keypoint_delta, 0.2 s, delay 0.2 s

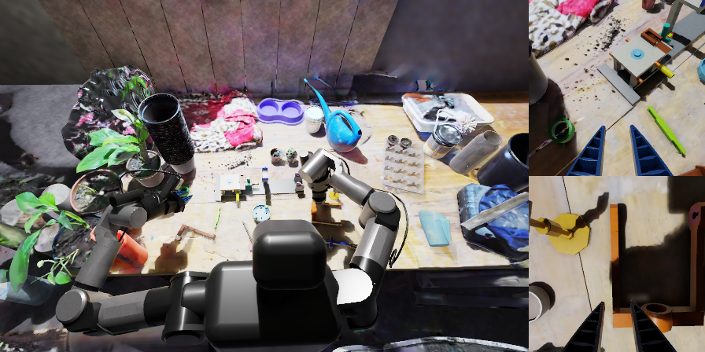R 248 1106 530, 23 97 -3, -10 0 -99, 25. L -297 983 491, 46 64 61, 80 0 -61, 23. Camera 1154, 1 86 51, 100 -1 0

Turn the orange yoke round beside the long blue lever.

R506521500498500505497500496 L500500500
